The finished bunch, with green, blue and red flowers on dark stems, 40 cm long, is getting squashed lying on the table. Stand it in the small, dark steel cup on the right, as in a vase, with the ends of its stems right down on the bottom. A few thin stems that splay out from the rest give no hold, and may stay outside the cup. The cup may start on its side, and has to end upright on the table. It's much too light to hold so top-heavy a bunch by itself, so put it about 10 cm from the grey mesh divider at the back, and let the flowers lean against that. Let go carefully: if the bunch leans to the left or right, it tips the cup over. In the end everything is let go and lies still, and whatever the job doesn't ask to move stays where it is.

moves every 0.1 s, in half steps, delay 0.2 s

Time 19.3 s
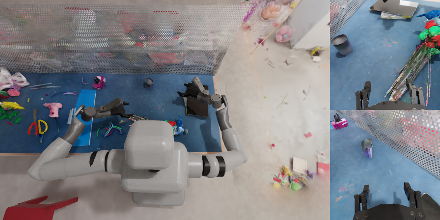C569 R533767392428542556562503578071e602741277 L453764352574558532539502408072e369708261

R528498490502500500500 L514508500500508504500
R528498490504502502500 L516510498498508504500
R526498492 L514510498498508504500
R526500490 L512508498500508506500
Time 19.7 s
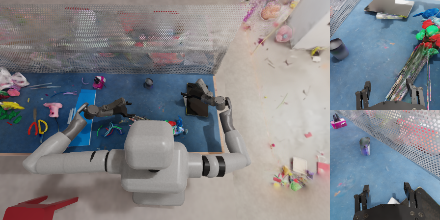C569 R539766389428540557563503577071e604739273 L457765352575560528533502406072e367698270

R528498490502500500500 L510510496500508506500
R528498490504502500500 L510510494500508506500
R528500490 L510512492498508506500
R528500490 L512508496498508504500
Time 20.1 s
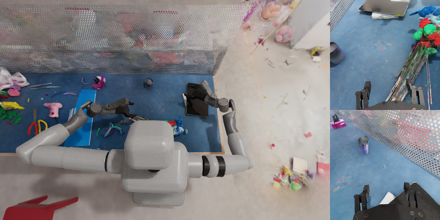C569 R544766388429539558564501577071e606738270 L459767352574562524528504404072e368688278

R530498492502500500500e502498484 L514508496500508504500
R532500492504502500500e502500482 L512508496500508506500
R528500492 L512504496500508504500
R514502494 L518504492500512508500
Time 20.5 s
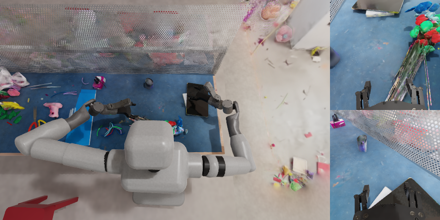C569 R550765386429538560564500577071e607736267 L462768351574565520523504403072e370681285

R506502498 L522508486500516512500
L526510482500518514500e516486538
L518508486498514510500e508502522
L518506484498514510500
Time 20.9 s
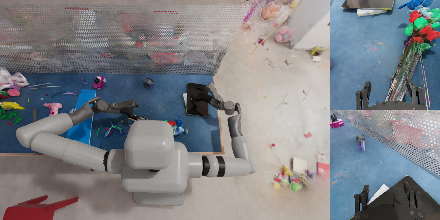C569 R551765385429538560565500576071e608736266 L465769349570570513513506401072e373677292

L520506484500516514500
L524506480500520516500
L516504486500514510500e504512516
L516506486500512510500e500522512
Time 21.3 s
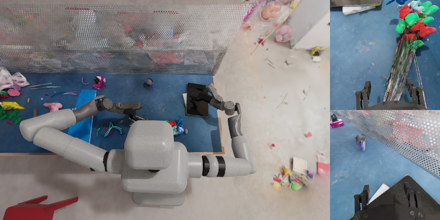C569 R551765385429538560565500576071e608736266 L469771346565576505501506400072e376676297

L520506484500512510500
L522504480500518512500
L516504482500516510500
L514504486500512510500e506518518
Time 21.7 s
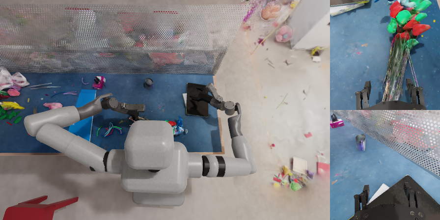C569 R551765385429538560565500576071e608736266 L472772343559581499491505401072e378676302

L514506486500512510500e502526516
L518502488500510506500
L514502488500510506500
L512502490498510506500
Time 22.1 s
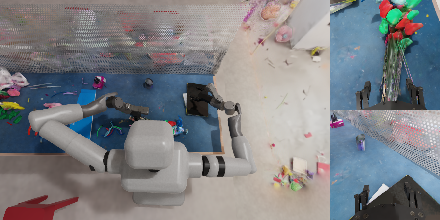C569 R551765385429538560565500576071e608736266 L475773340552585495482505402072e380677307

L510504490498508506500e502524512
L506504494500506506500e496532506
L510502492500504502500
L510500492500506504500
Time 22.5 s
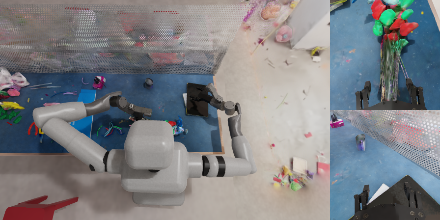C569 R551765385429538560565500576071e608736266 L476773338548587492477504403072e382678310

L508502494500506504500
L506502496500504504500e504514508
L504502496500504504500e500516506
L508500494
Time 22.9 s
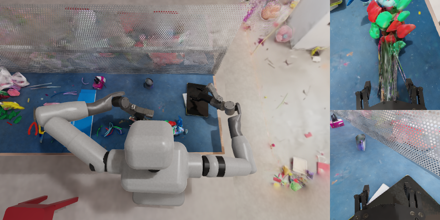C569 R551765385429538560565500576071e608736266 L477774337546589490474503404072e383680311

L506500496500504502500
L506502496500504504500
L506502494500504504500
L506502494500504502500
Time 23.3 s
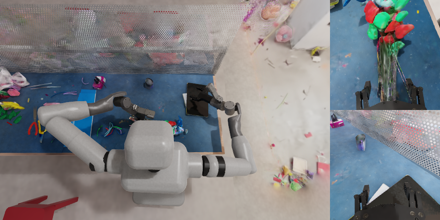C569 R551765385429538560565500576071e608736266 L478774337543589489471503404072e383683312

L506500494500504502500
L506502494498504502500
L508502494498506502500
L506502496500504504500
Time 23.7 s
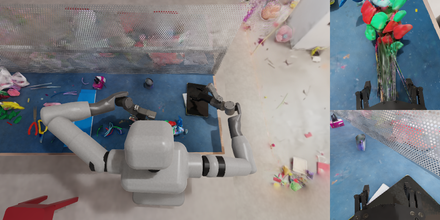C569 R551765385429538560565500576071e608736266 L479774336541590488468502405072e383687313

L506500496
L506500496
hold
hold
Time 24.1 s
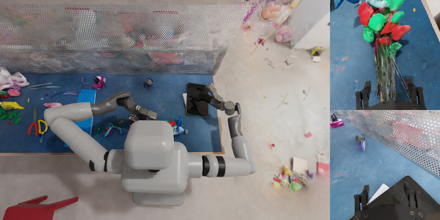C569 R551765385429538560565500576071e608736266 L480774335540591488467501406072e383691314

hold
hold
L486486498498488492500
L472474498498476486500
L462468498498470484500
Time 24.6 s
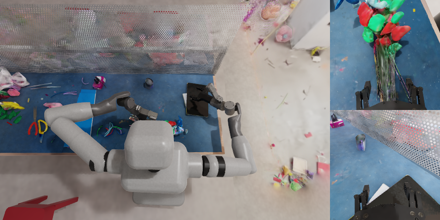C569 R551765385429538560565500576071e608736266 L479773335542590488469501405072e381692310

L462468496498470484500e453484417
L464468498498468484500e459484412
L460468500498470484500
L462466498498470484500
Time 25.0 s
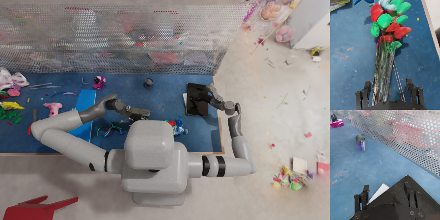C569 R551765385429538560565500576071e608736266 L472767335553585497491502400072e372692294

L462466498498468484500
L478480500500482490500
L492492502500494496500
hold
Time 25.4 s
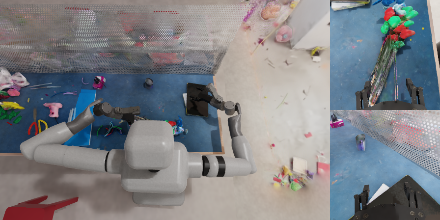C569 R551765385429538560565500576071e608736266 L465762334561579506510500400072e368693279

hold
L498498502e500500498
L494500504500498500500e500500496
L488504504500498502500e500500494
L482504506500496504500e498500490
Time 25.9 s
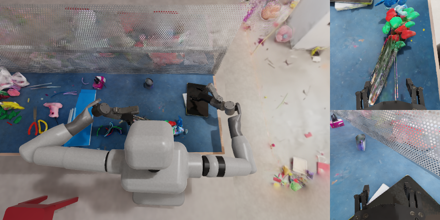C569 R551765385429538560565500576071e608736266 L465761334561579506510500401072e367693277

L476506508500494504500e498502486
L472508508500494504500e498502482
L470508508500492504500e498504480
L470508510500492502500e498508478
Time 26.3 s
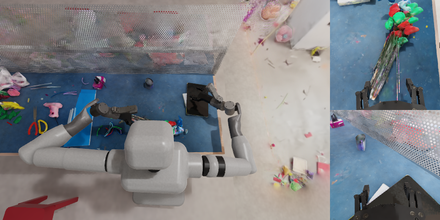C569 R551765385429538560565500576071e608736266 L461762336559580508513500401072e367694274

L470508508498492502500e500512478
L472510508498492502500e500518478
L476508508500492500500e500526478
L482506510500492498500e502534478
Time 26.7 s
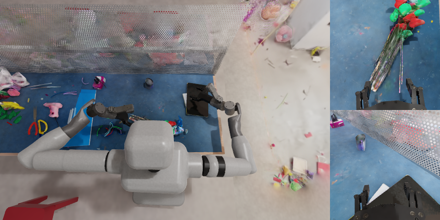C569 R551765385429538560565500576071e608736266 L455764337557582510518500402072e367696270

L490506510498494496500e502538486
L498506508498496494500e504538492
L508506506500498494500e506540496
L516508504498502494500e506542502
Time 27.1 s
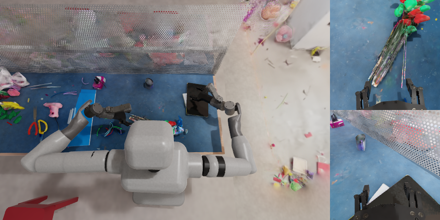C569 R551765385429538560565500576071e608736266 L452766338558580512522498403072e367702268

L526508504498504492500e508544512
L534506506500506492500e510544518
L542504500498510492500e512544526
L548502497498514494500e514542536
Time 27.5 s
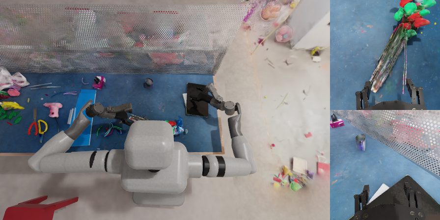C569 R551765385429538560565500576071e608736266 L458768339563577508519495402072e369711270

L552502499500516496500e515536544
L554502497502518498500e517530548
L552502495502520500500e517524554
L550500493502522502500e519516558
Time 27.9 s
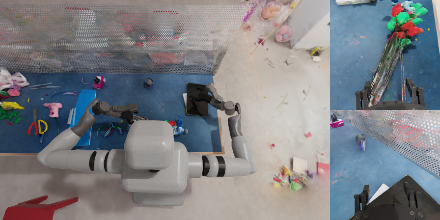C569 R551765385429538560565500576071e608736266 L466769338565576502509495401072e372717277

L546502493504524504500e519510560
L542504492504524508500e519502562
L536504492504522510500e519496562
L528504494504522512500e519488558
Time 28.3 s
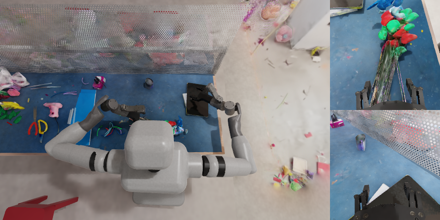C569 R551765385429538560565500576071e608736266 L476770336562578493493496400072e375720288

L520508494506522514500e519484554
L512508496506520514500e517480550
L506508498506518514500e515478544
L500508502506514514500e514476540
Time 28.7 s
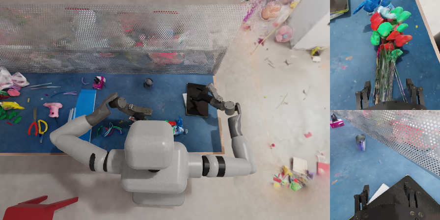C569 R551765385429538560565500576071e608736266 L480771334553584487478498402072e379718299

L498508502504512514500e512476534
L496508502504510512500e512478530
L496506502504508510500e508482522
L494506502504506508500e506486516
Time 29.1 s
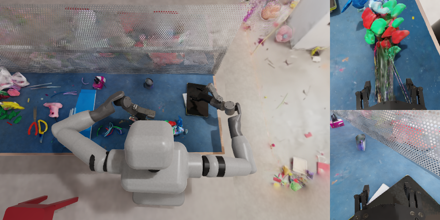C569 R551765385429538560565500576071e608736266 L480773335544588485470499405072e381714306

L496504502502504506500e504492510
Le502498506
hold
hold
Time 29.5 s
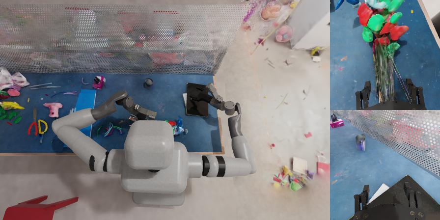C569 R551765385429538560565500576071e608736266 L479773335540590485467500406072e382711308

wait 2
L504512498
L510522496
L512528494
L512528494
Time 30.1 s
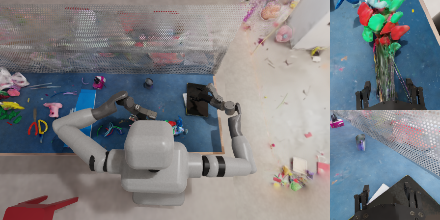C569 R551765385429538560565500576071e608736266 L480775335540590486467500406072e383712309

L512530494e506498508
L508520494e502492506
L506518496
L512522496
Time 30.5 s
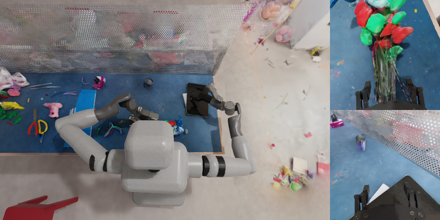C569 R551765385429538560565500576071e608736266 L482780334540591485467499406072e384714310

L512526492
L510526492498500498500
L508520494
L508518494
